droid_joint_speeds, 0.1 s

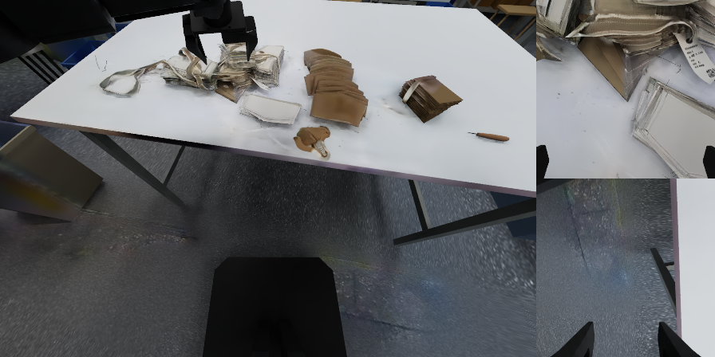R joints 89 81 -90 -92 -90 78 89, 333 -533 107, 1 1 -100, 94 -33 0, 40. L joints 95 -23 -92 85 95 72 -69, 679 129 143, 34 5 -94, 16 -99 0, 100. Torso joints 92. Base. Camera 217 25 354, 50 0 -87, 0 -100 0

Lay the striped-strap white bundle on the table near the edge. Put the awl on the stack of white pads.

[0.00, 0.00, 0.00, 0.00, 0.00, 0.00, 0.00, 0.60, 0.00, 0.00, 0.00, 0.00, 0.00, 0.00, 0.00, 0.01, 0.000, 0.044, -0.021, 0.02]
